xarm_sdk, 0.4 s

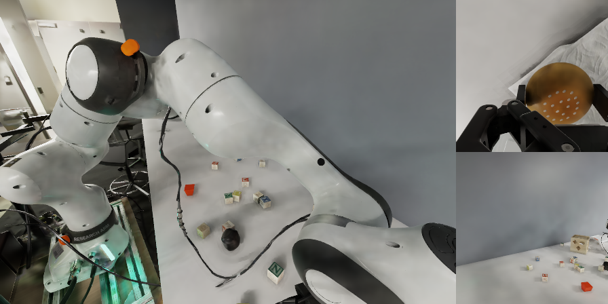R 314 -616 15, -1 1 -100, 94 -35 -2, 72. Camera 99 -579 513, 52 73 -45, 80 -59 -4
arm.set_servo_cartesian([314.3, -615.8, 14.6, -179.1, -0.1, 69.4])
arm.set_gripper_position(705)

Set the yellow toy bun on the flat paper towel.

arm.set_servo_cartesian([313.4, -614.9, 7.7, -180.0, -0.4, 68.3])
arm.set_gripper_position(317)
